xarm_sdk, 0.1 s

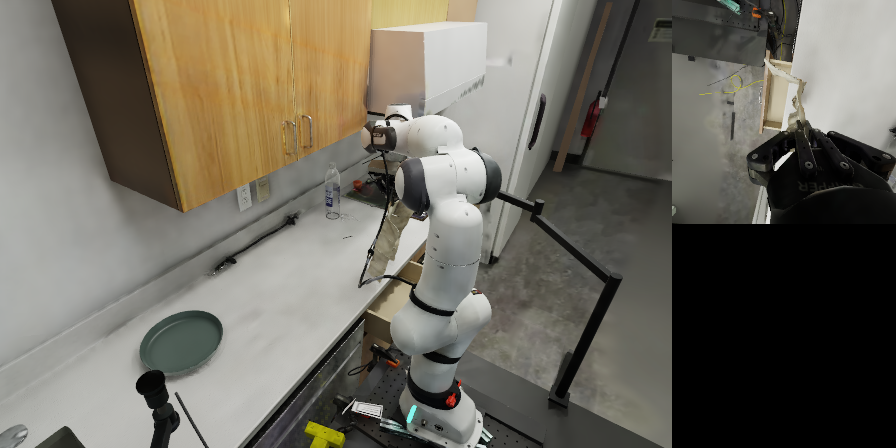R 367 -429 518, -1 1 -100, 98 18 -1, 9. Camera -177 670 1145, 50 -70 -51, -81 -58 0
arm.set_servo_cartesian([367.3, -429.3, 518.2, -179.7, -0.8, 100.2])
arm.set_gripper_position(87)

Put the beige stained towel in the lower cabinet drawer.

arm.set_servo_cartesian([366.8, -450.6, 529.3, -180.0, 0.2, 94.7])
arm.set_gripper_position(4)
